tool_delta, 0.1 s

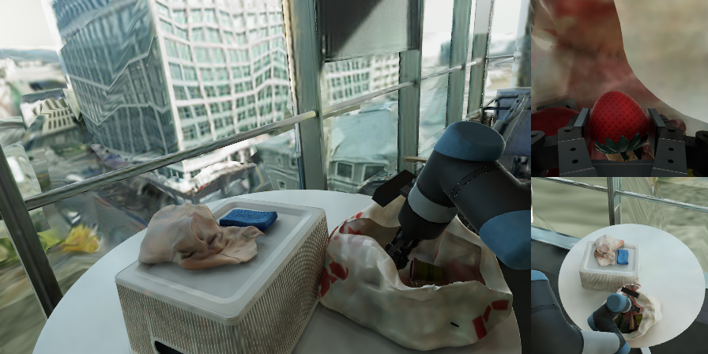R 217 388 540, -17 90 41, 80 -11 59, 42. Camera 471, -4 33 94, 99 12 0

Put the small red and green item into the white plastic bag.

R501500541500500500460
